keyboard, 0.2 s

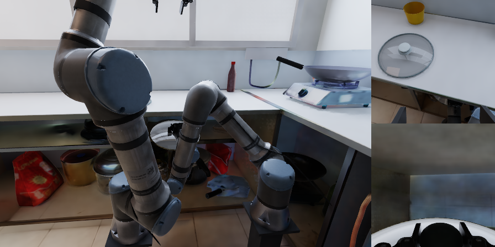R -61 412 1075, -30 -14 94, 95 0 30, 50. L -61 -138 760, -23 77 60, 94 0 35, 88. Camera 935, 0 35 94, 100 0 0

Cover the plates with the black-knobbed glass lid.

R> a4 w11 x40 L> x1
